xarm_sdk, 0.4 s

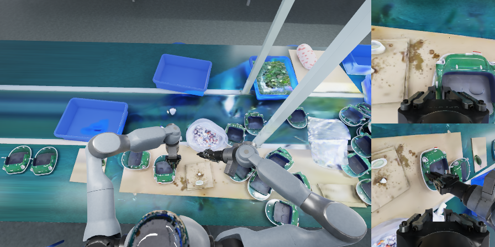R 417 -130 235, 25 63 -74, 21 71 67, 20. L 392 14 49, -34 -2 -94, -8 100 1, 14. Camera 77 -50 1233, 47 0 -88, 2 -100 1
right.set_servo_cartesian([416.6, -130.0, 234.6, 137.7, 2.8, 161.2])
right.set_gripper_position(169)
left.set_servo_cartesian([391.6, 13.8, 49.2, 179.2, -19.9, -175.0])
left.set_gripper_position(113)

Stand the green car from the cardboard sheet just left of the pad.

right.set_servo_cartesian([416.7, -130.0, 234.5, 137.6, 2.8, 161.1])
right.set_gripper_position(167)
left.set_servo_cartesian([392.5, 13.6, 46.4, 179.3, -19.8, -175.0])
left.set_gripper_position(0)
